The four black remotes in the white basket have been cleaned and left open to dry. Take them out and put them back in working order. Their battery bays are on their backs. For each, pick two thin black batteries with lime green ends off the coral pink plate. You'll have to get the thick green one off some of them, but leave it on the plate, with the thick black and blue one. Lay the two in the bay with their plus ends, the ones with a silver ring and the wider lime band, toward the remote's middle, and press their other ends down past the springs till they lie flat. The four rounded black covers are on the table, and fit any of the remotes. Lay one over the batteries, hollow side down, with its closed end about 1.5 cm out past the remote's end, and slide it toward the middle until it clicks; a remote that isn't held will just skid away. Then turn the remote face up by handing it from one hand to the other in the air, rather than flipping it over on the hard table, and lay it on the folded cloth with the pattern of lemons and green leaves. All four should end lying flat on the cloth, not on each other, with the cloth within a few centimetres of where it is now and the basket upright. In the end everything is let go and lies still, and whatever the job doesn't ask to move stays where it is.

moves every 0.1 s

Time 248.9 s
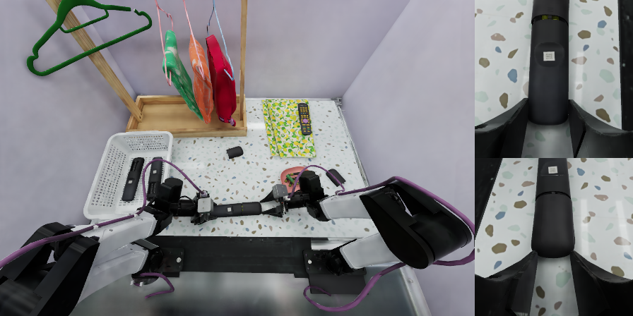C562 R518673289405529493493501600037 L477673286589546508510499401046

R465468460505471517500 L527477483504517487490
R464467458505470518500 L528476483504518486490
R463466456505469519500 L529475482504519486490
R462464454505468520500 L530474481504520485490
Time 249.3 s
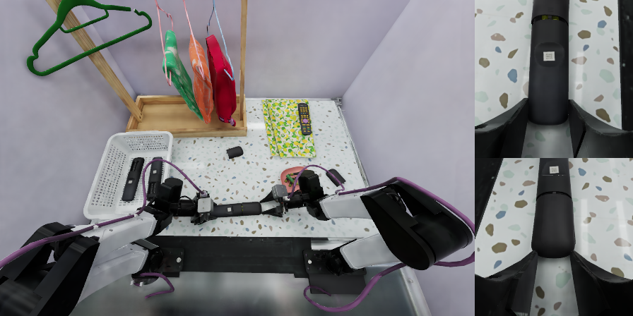C562 R518673289405529492491500600037 L477673286589546508510499401046

R461463452505467521500 L531473480504521485490
R461463452504468521500 L531473480504521485490
R462463452504468521500 L531473480504521485490
R462463452504468521500 L531473480504520485490
R462463452504468521500 L531473480504520485490
R465467458504472519500 L525478485503516488490
R468471464504475517500 L519484491502511491490
R471474469503479514500 L519483490502511491490
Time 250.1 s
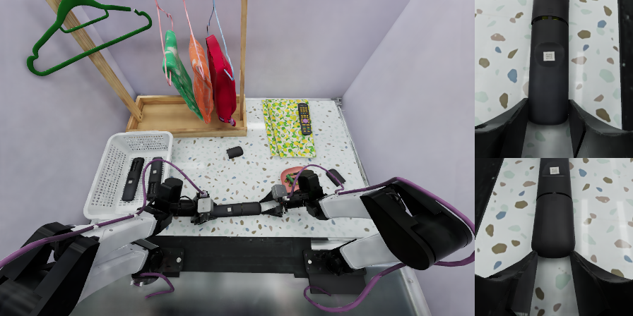C562 R518672289405529491491500600037 L477673286589546508510499400046

R475478474503483512500 L520483490503511491490
R481484480502487509500 L516486493502509493490
R500500500500500500500 L500500500500500500490
R500500500 L500500500500500500490
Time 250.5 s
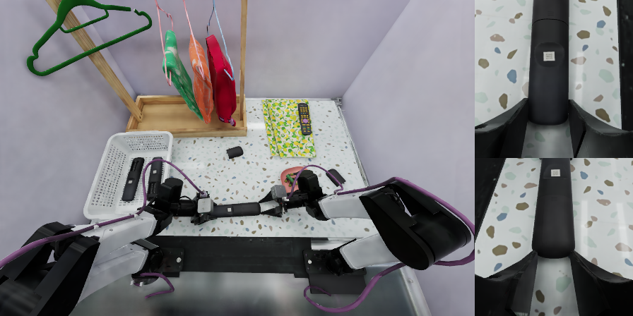C562 R517672289405529491490499599037 L477673286589546508509499400046

R497497496
R497497496
R506486497
R515476498
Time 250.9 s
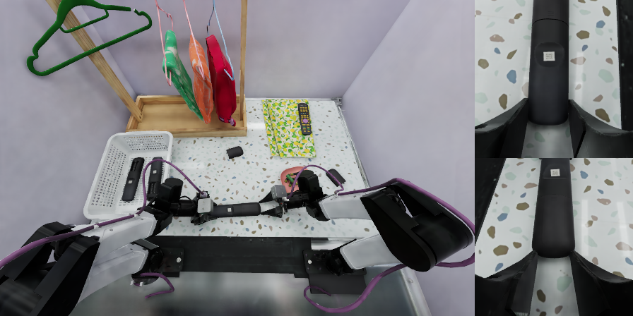C562 R518671288405530491490500600037 L477673285589545507509499400046

R520470501497504497500
R521470505493509494500
R519477503487513492500
R518484502483518490500
